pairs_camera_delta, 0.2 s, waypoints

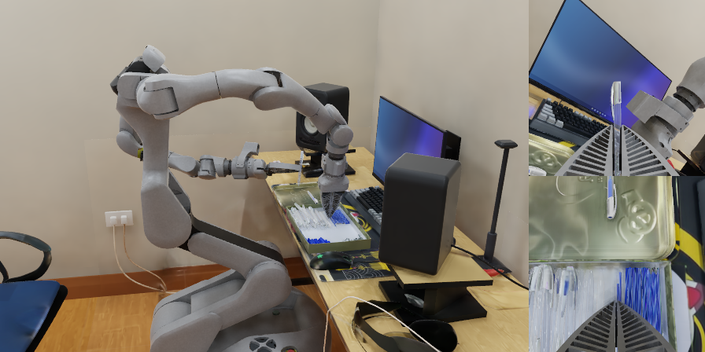R 230 135 1969, -4 84 54, 98 -7 18, 0. L 118 -28 2004, 98 2 -19, -18 -26 -95, 7. Camera 819, 0 -94 -34

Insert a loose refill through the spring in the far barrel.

R: position x=+3 y=+7 z=-17 rotation rx=-0.3 ry=+0.2 rz=-0.1 | L: position x=+0 y=+0 z=+0 grip=-6
